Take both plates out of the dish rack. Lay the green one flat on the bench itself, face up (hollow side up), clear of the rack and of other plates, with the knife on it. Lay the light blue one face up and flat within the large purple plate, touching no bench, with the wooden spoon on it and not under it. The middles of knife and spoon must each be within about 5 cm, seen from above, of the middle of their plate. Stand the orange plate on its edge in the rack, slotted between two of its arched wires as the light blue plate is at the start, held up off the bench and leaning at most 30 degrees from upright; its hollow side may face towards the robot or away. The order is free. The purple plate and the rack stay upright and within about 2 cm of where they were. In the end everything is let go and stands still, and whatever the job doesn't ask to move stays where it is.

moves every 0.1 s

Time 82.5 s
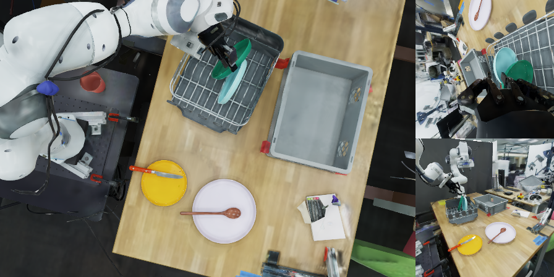C586 R520737322545575451446566551035e411630285

R508504530498496496500
R507504524498497496500
R506504520498497496500
R505504518498498497500
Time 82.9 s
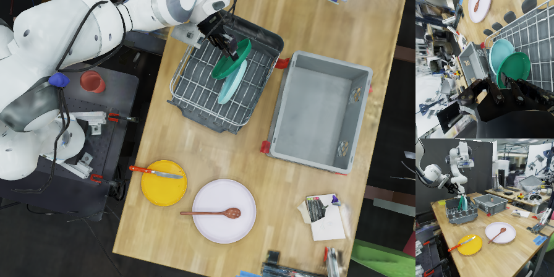C586 R521738330550573453445568548035e413632287

R504504517498498497500
R504503515499499497500
R504502512499499497500
R504502510
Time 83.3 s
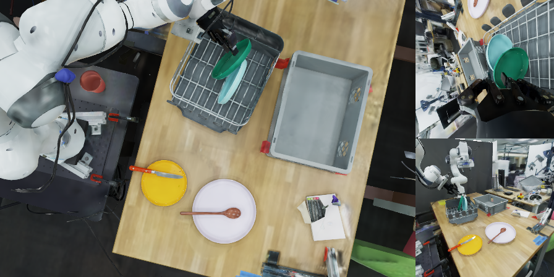C586 R522740335552572455445569547035e415634289

R504502509
R503502510498499498500
R503501509
R502500506
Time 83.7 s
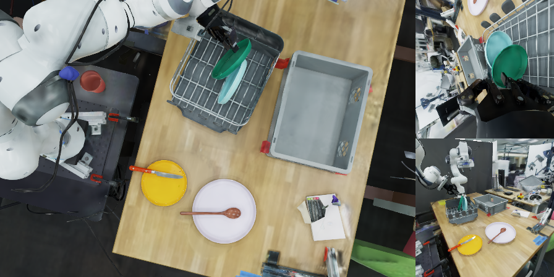C586 R522741338553572456444569545035e416635290

R502499503
R502498501
R502498500
R502498500
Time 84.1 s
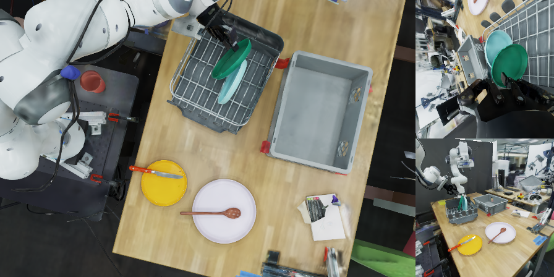C586 R522741338554571455445570545035e416635291

R502498500
hold
hold
hold
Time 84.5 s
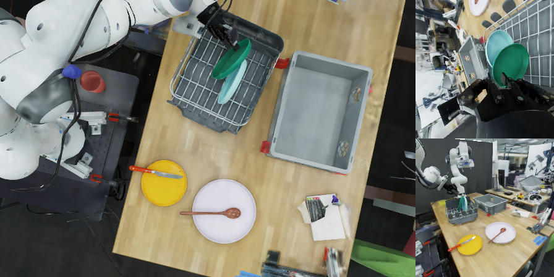C586 R523741338554570454446571545035e417636291

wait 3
R506507495
R511512492
R515515489500500499500
R516516488500500499491
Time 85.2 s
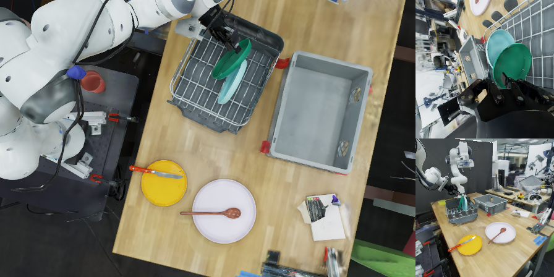C586 R524743336555569453446572544034e418637291

R515515489501500500491
R513513492502499500493
R511510495
R510509497
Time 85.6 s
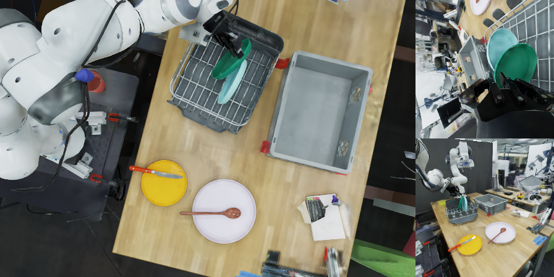C586 R527746334555569452447573544026e421639291

R509508497
R509509496
R509510496
R508509496
